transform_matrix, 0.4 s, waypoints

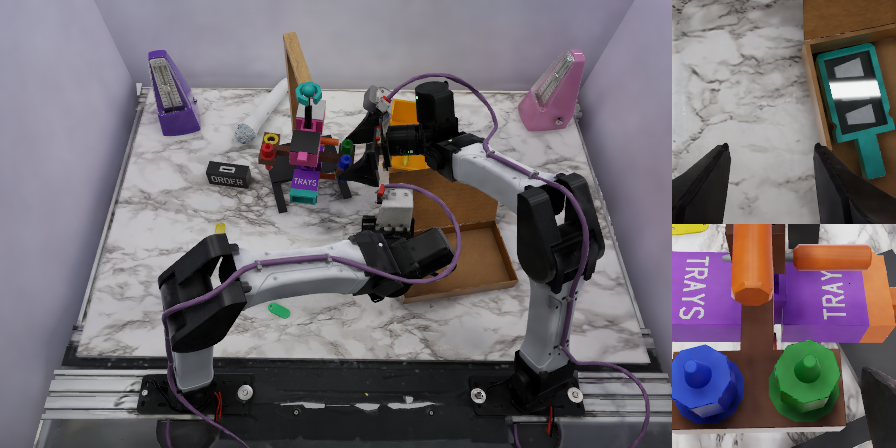R 421 29 172, 10 97 -22, 99 -11 -3, 84. L 247 -41 122, 80 -4 -59, -3 -100 2, 36. Camera -175 60 936, 50 -1 -87, 0 -100 1
right matrix: 0.054 0.993 0.101 0.421 0.218 -0.110 0.970 0.029 0.974 -0.030 -0.222 0.172; gripper: 0.084
left matrix: 0.595 -0.026 0.804 0.247 0.003 -0.999 -0.035 -0.041 0.804 0.024 -0.594 0.122; gripper: 0.036

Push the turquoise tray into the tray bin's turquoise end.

right matrix: 0.059 0.993 0.100 0.420 0.220 -0.110 0.969 0.028 0.974 -0.035 -0.225 0.170
left matrix: 0.580 0.169 0.797 0.236 0.094 -0.986 0.141 -0.104 0.809 -0.007 -0.587 0.089; gripper: 0.037
